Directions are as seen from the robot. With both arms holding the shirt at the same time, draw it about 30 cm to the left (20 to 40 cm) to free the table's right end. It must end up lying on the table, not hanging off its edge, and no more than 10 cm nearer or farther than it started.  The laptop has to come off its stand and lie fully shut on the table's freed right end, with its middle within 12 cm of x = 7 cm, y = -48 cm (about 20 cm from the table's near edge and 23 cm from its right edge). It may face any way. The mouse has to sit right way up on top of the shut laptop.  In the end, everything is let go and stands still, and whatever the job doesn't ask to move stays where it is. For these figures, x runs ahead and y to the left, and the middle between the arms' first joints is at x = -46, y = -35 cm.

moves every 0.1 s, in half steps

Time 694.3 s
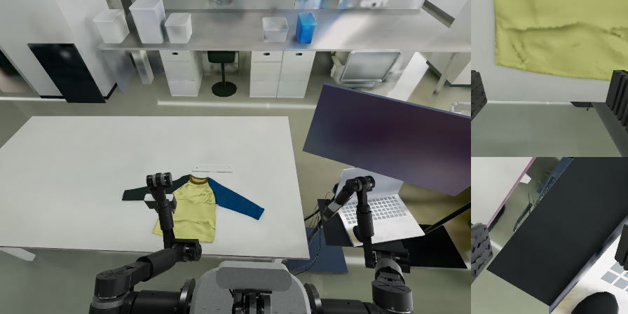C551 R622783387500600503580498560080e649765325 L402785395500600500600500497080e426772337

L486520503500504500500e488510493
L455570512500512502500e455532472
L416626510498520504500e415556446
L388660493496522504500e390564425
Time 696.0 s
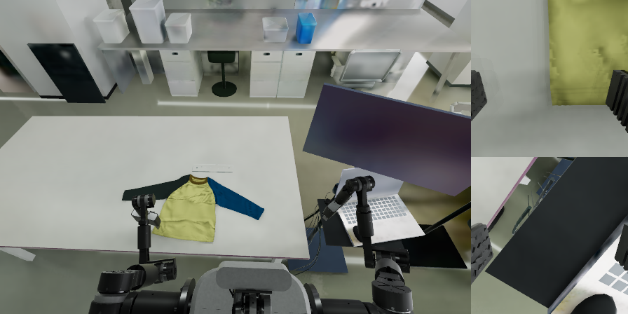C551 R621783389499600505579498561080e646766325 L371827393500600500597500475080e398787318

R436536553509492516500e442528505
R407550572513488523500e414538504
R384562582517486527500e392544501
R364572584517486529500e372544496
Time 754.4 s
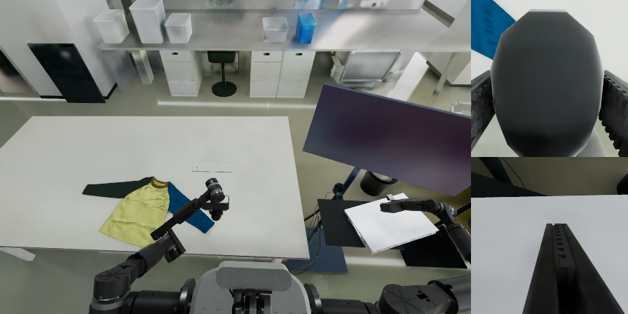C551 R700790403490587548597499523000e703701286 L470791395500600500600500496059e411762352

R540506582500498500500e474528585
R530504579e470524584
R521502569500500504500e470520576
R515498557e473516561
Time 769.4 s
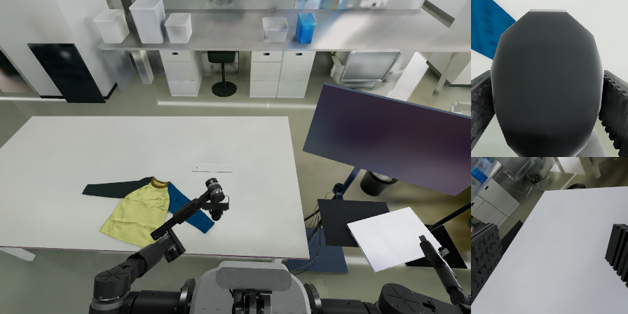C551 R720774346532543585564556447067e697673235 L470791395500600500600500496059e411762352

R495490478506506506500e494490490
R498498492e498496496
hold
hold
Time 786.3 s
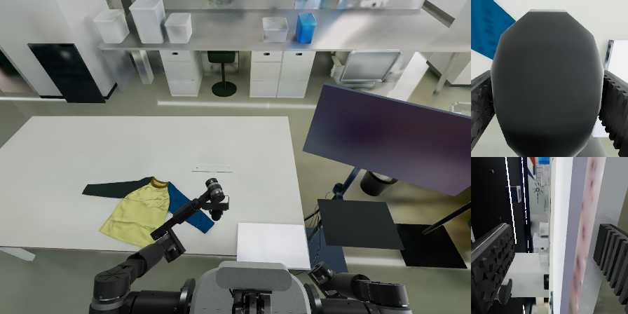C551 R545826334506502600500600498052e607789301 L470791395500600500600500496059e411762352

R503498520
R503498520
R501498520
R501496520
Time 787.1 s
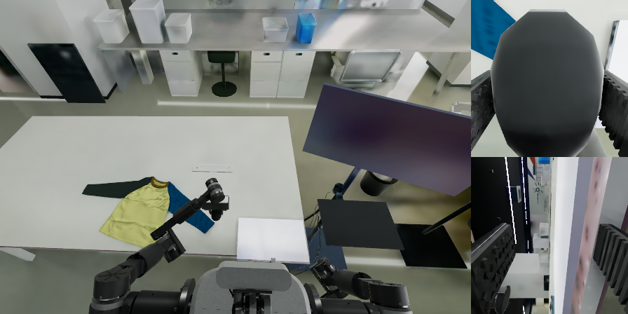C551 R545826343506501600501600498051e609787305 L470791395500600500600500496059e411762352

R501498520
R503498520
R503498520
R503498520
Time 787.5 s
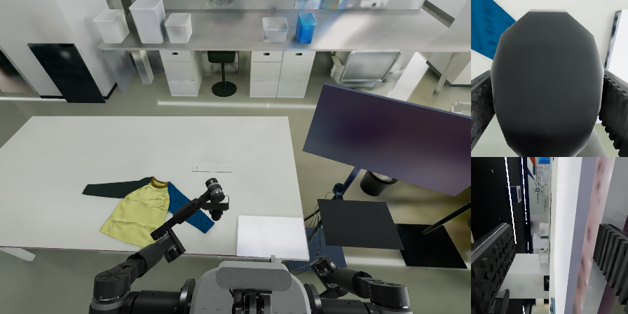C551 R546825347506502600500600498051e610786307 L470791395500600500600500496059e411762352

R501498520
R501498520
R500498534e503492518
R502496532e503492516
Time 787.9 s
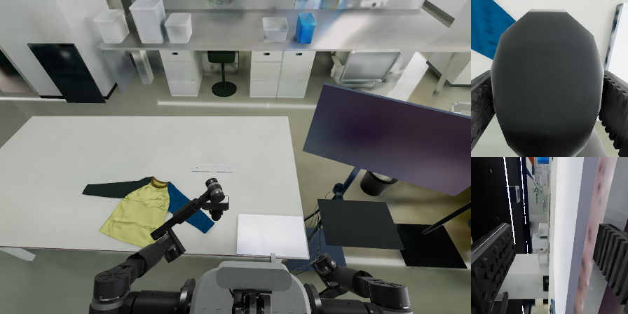C551 R546825350505502600500600498051e610785309 L470791395500600500600500496059e411762352

R501496528
R503498520
R503498520
R501498520
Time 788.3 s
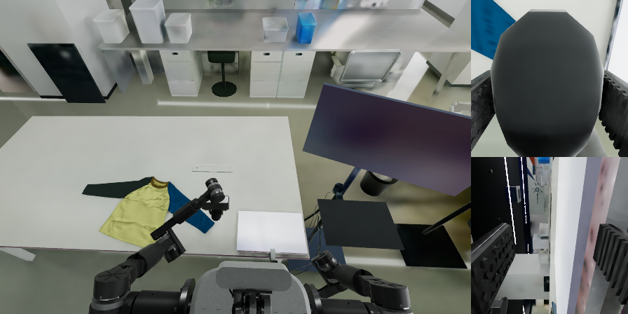C551 R546825354506502600500600498051e611784311 L470791395500600500600500496059e411762352

R501496512
R502494504
R501464478
R498436454
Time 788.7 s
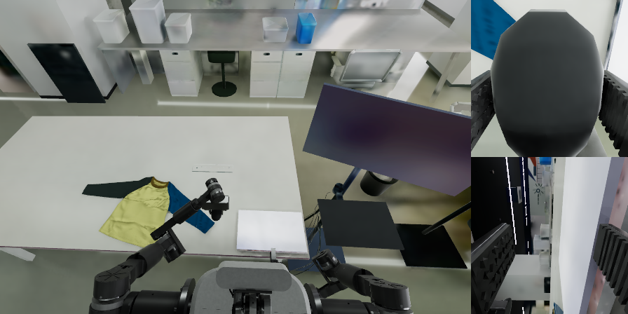C551 R546821354506501600501600499051e612783312 L470791395500600500600500496059e411762352

R496434450
R496436454
R497464476
R498494496
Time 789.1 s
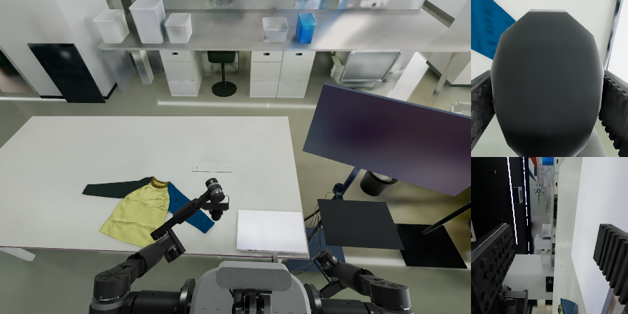C551 R546809345506501600501600499051e612783313 L470791395500600500600500496059e411762352

R500500502
R500500502
R500500500
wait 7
L514512499e508502498
L556538493498500500500e534504494
L601570483496500500500e564504489
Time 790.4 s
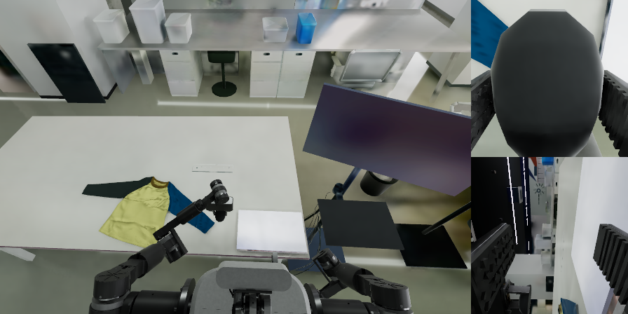C551 R546809346506501600501600499051e612783313 L479797395501600500600499496059e416763351

L635592472494500500500e587504482
L648602459e601502477
L646596453500502502500e601496473
L628582454e593492472
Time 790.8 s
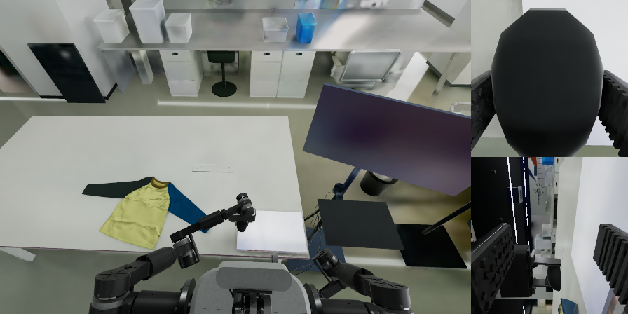C551 R546809346506501600501600499051e612783313 L508818388500600498600500496059e434762347

L600562461502502502500e575492474
L561536473e545494484
L523512487e516498493
L506502498
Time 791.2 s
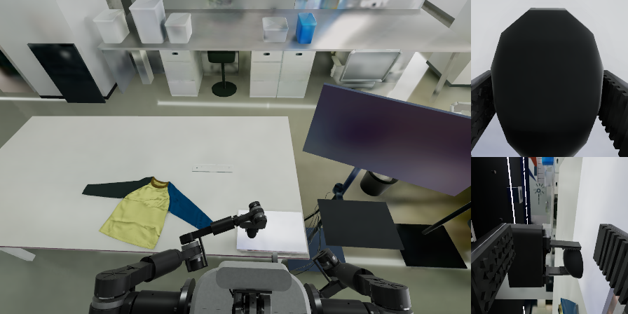C551 R546809346506501600501600499051e612783313 L519824383500600499600500495059e444761344

hold
hold
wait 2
L500506500
L500514500
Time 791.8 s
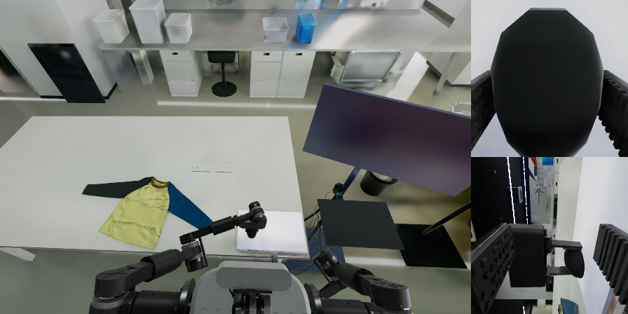C551 R546809346506501600501600499051e612783313 L519825384500600499600500496059e444761344

L500516498
L500516498e505518480
L500510498502500500520e505516482
L504504492500500498520
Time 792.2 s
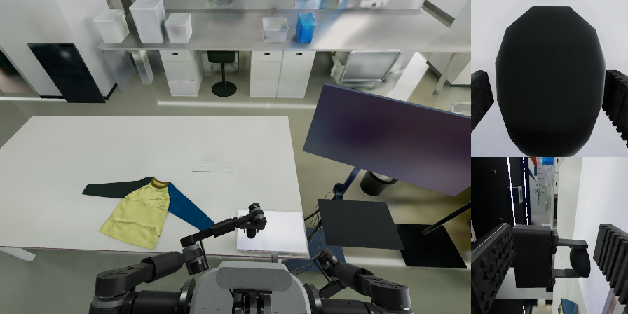C551 R546809346506501600501600499051e612783313 L519828384499600500600501496075e445763342

L500500498500500500508
hold
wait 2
L500474500
L500446500
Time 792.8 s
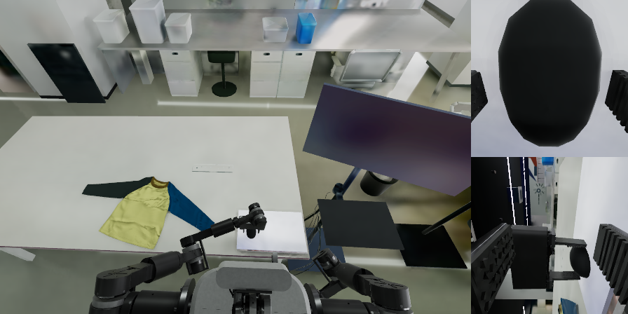C551 R546809346506501600501600499051e612783313 L519825383499600500600501496079e444763342

L490428502
L478418503
L464420506
L454424506
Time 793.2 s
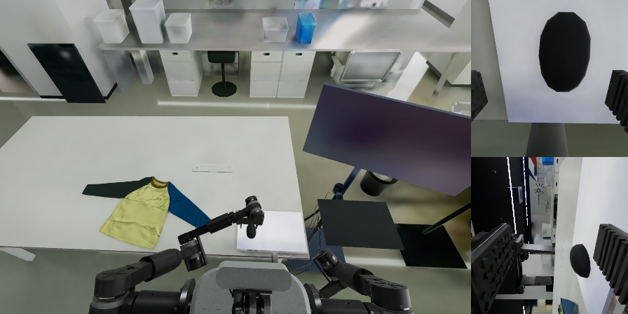C551 R546809346506501600501600499051e612783313 L513808383499600500600501495079e442761345

L450426506
L450426506
L458434506
L464444506
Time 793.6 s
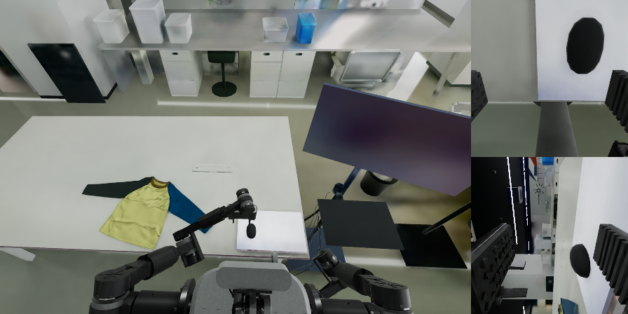C551 R546809346506501600501600499051e612783313 L503793383499600500600501495079e437760348

L480470503
L496492502e488494511
Le492494508
hold
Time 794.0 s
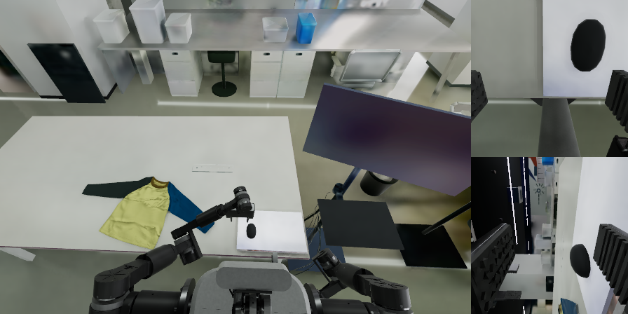C551 R546809346506501600501600499051e612783313 L502790384500600500600500496079e435759350

hold
hold
hold
hold
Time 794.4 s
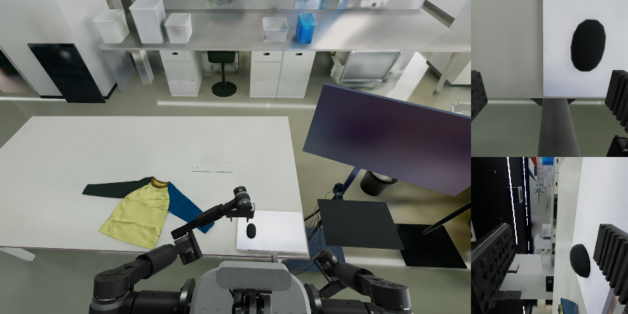C551 R546809346506501600501600499051e612783313 L502790384500600500600500496079e435759350

hold
hold
hold
hold
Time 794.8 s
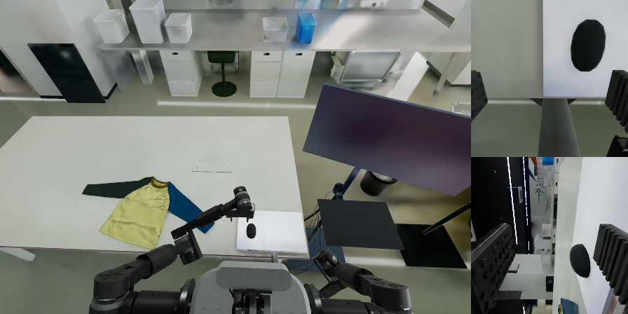C551 R546809346506501600501600499051e612783313 L502790384500600500600500496079e435759350

hold
hold
hold
hold
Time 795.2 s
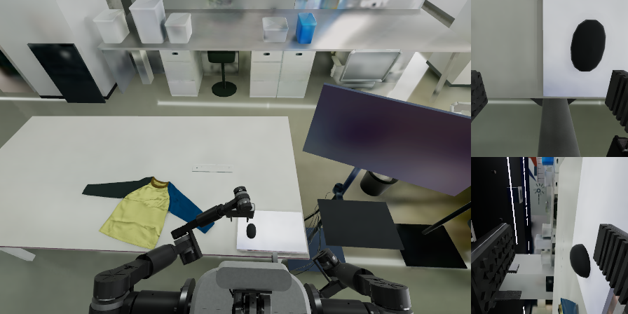C551 R546809346506501600501600499051e612783313 L502790384500600500600500496079e435759350

done
